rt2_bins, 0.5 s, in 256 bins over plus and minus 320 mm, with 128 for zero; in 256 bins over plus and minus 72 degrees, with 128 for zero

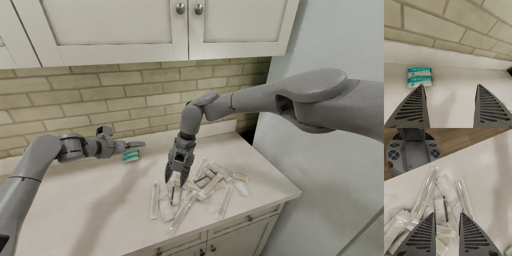R 516 105 107, -4 25 -97, 16 96 24, 56. L 701 337 147, 76 -24 -61, 4 -91 41, 115. Base. Camera 54 22 651, 86 1 -51, 1 -100 -1

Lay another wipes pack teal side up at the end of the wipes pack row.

0 125 129 121 118 122 133 132 128 128 128 128 128 128 8 128 128 128
